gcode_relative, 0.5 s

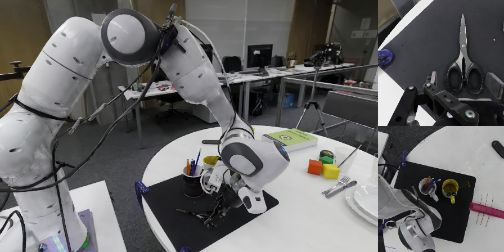R 444 -110 20, -40 42 -81, 74 67 -2, 80. Camera 125 -579 576, 44 82 -37, 88 -48 -3

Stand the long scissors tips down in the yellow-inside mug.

G91 G1 X-1.5 Y-0.1 Z0.2 A-0.2 B0.0 C-0.2 S80.1
